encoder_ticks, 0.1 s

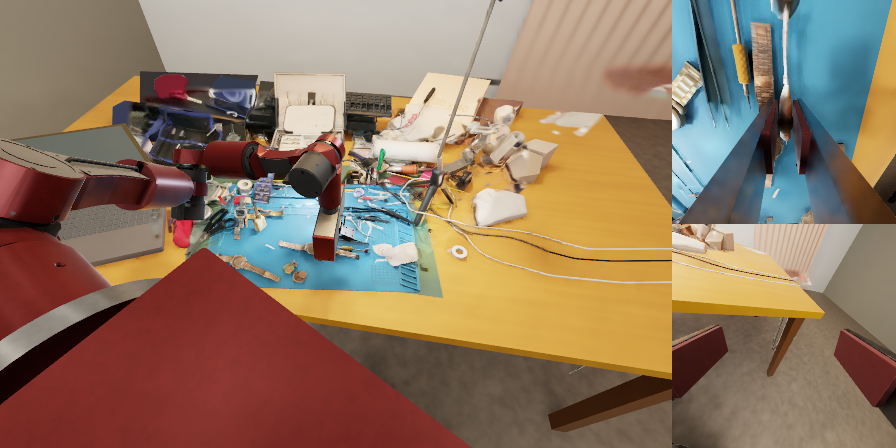R joints 74 -67 -79 -127 18 43 -8, 428 -425 89, 94 -1 -33, 9 -95 29, 92. L joints -128 -61 157 -120 -48 104 -14, 442 317 35, 0 -1 -100, -88 -47 1, 11. Torso joints 502. Base. Head 37 49. Camera 81 35 656, 53 39 -75, 60 -80 0
2895,1291,1145,600,2248,2532,1957,92,588,1350,3831,686,1500,3234,1886,11,502,0,0,2048,2471,2603

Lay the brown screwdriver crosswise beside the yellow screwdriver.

2895,1291,1145,600,2248,2532,1957,92,610,1339,3802,685,1516,3262,1899,0,502,0,0,2048,2470,2602
